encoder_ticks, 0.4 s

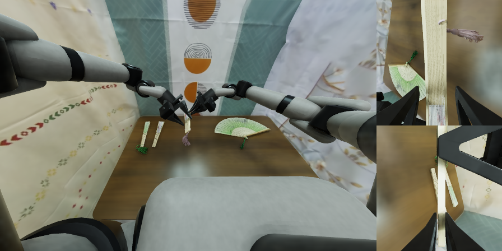R joints -51 37 -49 -91 0 -51 -60, 458 42 219, -22 77 -60, 26 64 72, 9. L joints -93 46 -96 -82 1 -69 -29, 383 66 237, -26 -64 -72, -22 77 -61, 42. Torso joints 552. Base. Camera 63 58 533, 70 0 -72, -1 -100 0
1466,2473,1496,1012,2046,1468,1361,9,988,2573,952,1118,2054,1265,1715,42,552,0,0,2048

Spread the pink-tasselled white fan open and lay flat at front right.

1492,2487,1497,1015,2087,1458,1387,0,1044,2577,976,1221,2126,1169,1722,42,552,0,0,2048
